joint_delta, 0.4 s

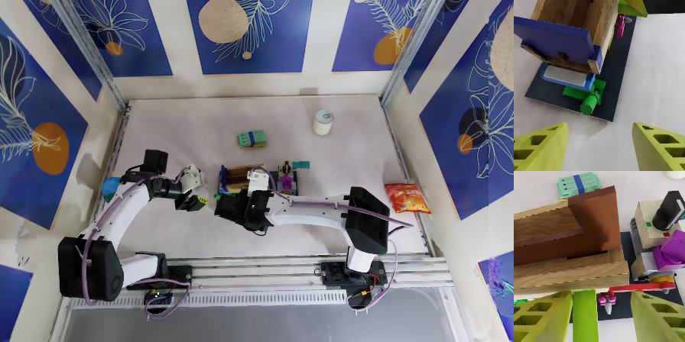R joints 73 99 73 -51 49 74, 230 -13 139, 76 -9 -65, -12 -99 0, 45. L joints -6 69 45 -45 43 62, 230 164 131, 17 -70 -69, -97 -24 1, 50. Camera -169 -15 949, 51 1 -86, -2 -100 -2

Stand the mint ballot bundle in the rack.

R561490556393453542501 L500500500500500500501
